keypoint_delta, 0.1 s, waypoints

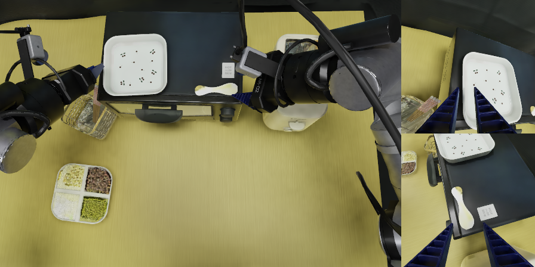R 55 604 220, -65 73 23, 29 -4 96, 50. L -266 596 265, 28 63 72, 91 -42 2, 26. Camera 844, -5 98 18, 100 5 0

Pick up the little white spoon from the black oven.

R498504500501499504498500495 L500500502505497501497501501
